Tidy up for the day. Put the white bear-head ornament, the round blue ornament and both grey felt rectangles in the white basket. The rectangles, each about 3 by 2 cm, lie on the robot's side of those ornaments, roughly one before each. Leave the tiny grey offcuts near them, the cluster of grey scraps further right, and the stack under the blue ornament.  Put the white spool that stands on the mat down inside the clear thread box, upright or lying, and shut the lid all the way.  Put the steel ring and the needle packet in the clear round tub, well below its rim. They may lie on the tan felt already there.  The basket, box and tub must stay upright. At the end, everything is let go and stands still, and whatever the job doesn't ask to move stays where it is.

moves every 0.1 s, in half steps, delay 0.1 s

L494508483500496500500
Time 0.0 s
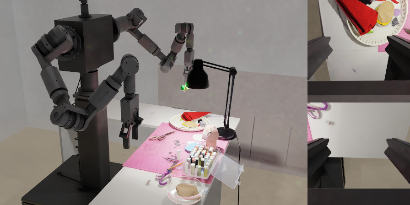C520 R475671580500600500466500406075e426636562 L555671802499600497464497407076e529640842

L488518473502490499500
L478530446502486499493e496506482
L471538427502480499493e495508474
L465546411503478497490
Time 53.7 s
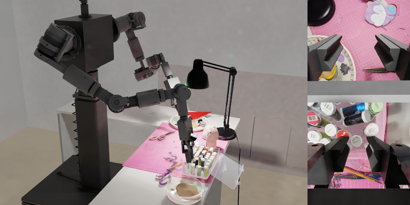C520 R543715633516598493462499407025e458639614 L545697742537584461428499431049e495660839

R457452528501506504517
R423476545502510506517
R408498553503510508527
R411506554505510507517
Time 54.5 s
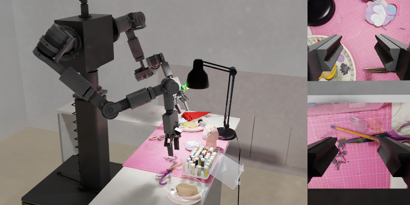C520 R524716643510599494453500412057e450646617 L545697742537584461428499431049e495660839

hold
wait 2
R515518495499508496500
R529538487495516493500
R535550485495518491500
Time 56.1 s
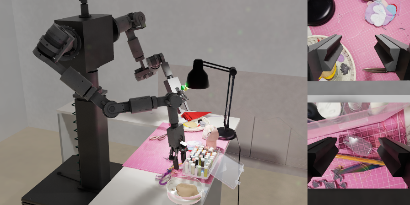C520 R533731640515598489442500419057e450646620 L545697742537584461428499431049e495660839

R497514499
R497504499
hold
hold
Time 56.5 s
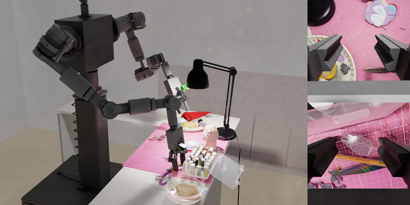C520 R533733640516598489442501419057e449647620 L545697742537584461428499431049e495660839

hold
R500502500
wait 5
R500502500500500500495
R500502500501500502495
R500502500500500500495
R500502500500500500489
R500502500500500500489
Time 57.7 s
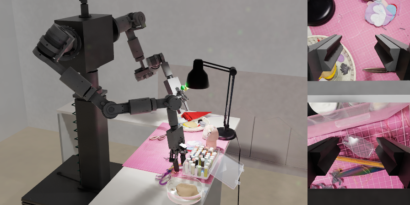C520 R533733640516598489441501419050e449647620 L545697742537584461428499431049e495660839

R502500499500500500489
R498494501500500500489
R498490501500500500489
R500500500500500500489
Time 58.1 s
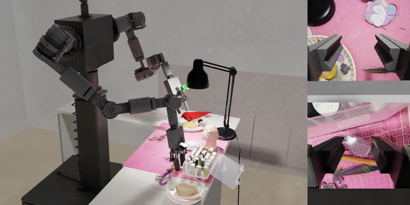C520 R533732640516598489442501419033e449647620 L545697742537584461428499431049e495660839

R500500500500500500494
hold
hold
hold
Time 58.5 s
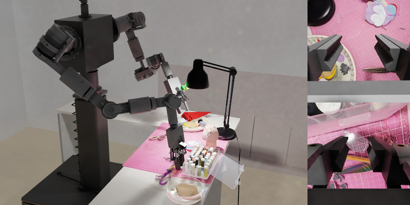C520 R533732640517598489442501419028e449647620 L545697742537584461428499431049e495660839

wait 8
R499500496500494500500
R497500492500486500500
R496502489500482500500
R495502487500480500500
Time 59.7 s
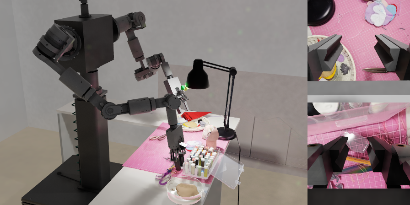C520 R533732639517598490449501414028e448648618 L545697742537584461428499431049e495660839

R495500487500480500500
R495500493500490500500
R496502495500490500500
R497502492500486500500
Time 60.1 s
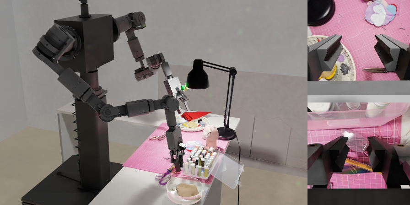C520 R532732637518598492459501409028e446649614 L545697742537584461428499431049e495660839

R497500491500486500500
R497500491500488500500
R497500492500490500500
R498500494500490500500
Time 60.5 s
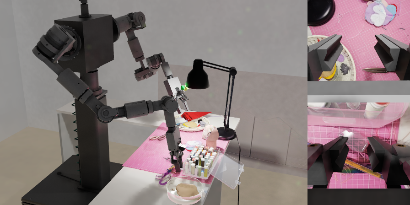C520 R531732635519598494467501406028e445650612 L545697742537584461428499431049e495660839

R498500494500490500500
R498500494500492500500
R498500494500492500500
R496502495500492500500
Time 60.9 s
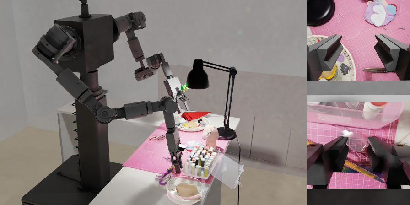C520 R531732634519598495474501404028e444650610 L545697742537584461428499431049e495660839

R498502494500492500500
R498500494500492500500
R499500496500494500500
R499500496500494500500
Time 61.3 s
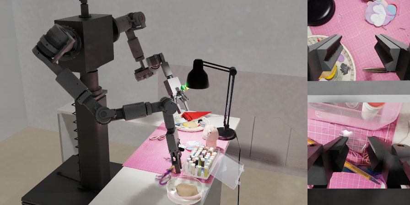C520 R531732633520598496479501402028e444650608 L545697742537584461428499431049e495660839

R499500496500492500500
R497500497500492500500
R498500494500492500500
R498500494500494500500
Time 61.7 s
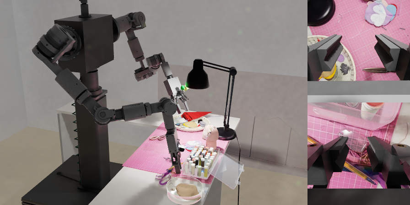C520 R530732633520598497485501401028e443650606 L545697742537584461428499431049e495660839

hold
hold
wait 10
R501490502501510502507
R503482503501520504507
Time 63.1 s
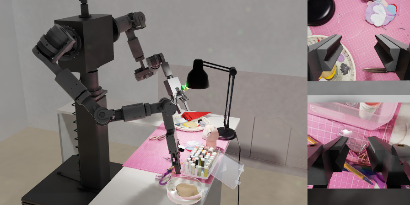C520 R529732632519598497483501401028e444650607 L545697742537584461428499431049e495660839

R507488506502528506519
R508494510503536508515
R505502509501534508521
R507506508500530506513
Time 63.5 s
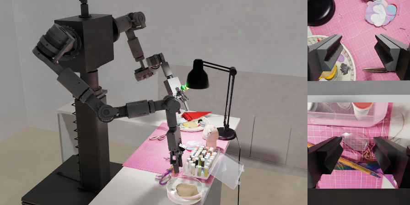C520 R530731633513599495460500408049e448647611 L545697742537584461428499431049e495660839

R506514504501516504508
R503520503
R500514500
hold
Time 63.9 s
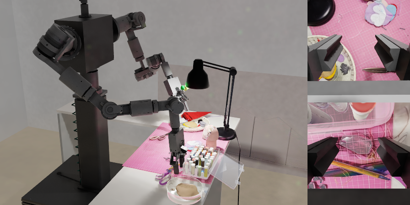C520 R531733633511599494453500412056e451646614 L545697742537584461428499431049e495660839

hold
hold
R503500501
R503500503
hold
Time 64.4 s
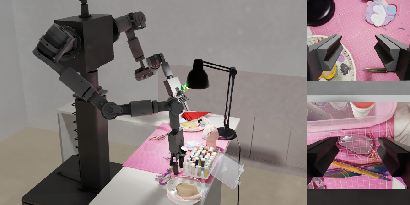C520 R531734634511599494453500412056e451646614 L545697742537584461428499431049e495660839

hold
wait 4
R500502500500500500495
R500502500500500500495
R500500500500500500495
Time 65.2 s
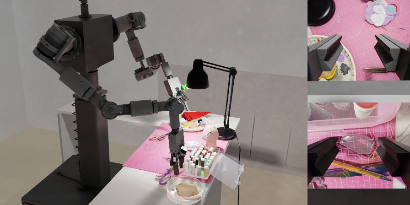C520 R532733634511599495454500411052e451646614 L545697742537584461428499431049e495660839

R500500500500500500489
R500500500500500500495
R500500500500500500489
R497498499500502500489
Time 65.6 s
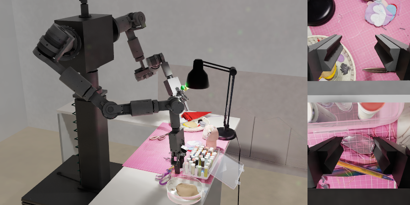C520 R532733635511599495454501411044e451645615 L545697742537584461428499431049e495660839

R500494500500500500495
R500500500500500500489
R500500500500500500495
R502498499500500500489
